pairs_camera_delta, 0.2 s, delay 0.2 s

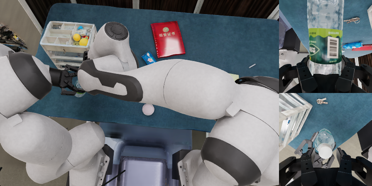R -202 -76 899, -42 30 86, 46 88 -8, 45. L -253 -43 999, 86 18 48, 1 -94 34, 58. Camera 1077, 0 -34 -94

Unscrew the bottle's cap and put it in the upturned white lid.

R: position x=-1 y=+0 z=+2 rotation rx=+0.0 ry=-0.1 rz=+0.0 grip=-43 | L: position x=+0 y=+0 z=+0 grip=-39
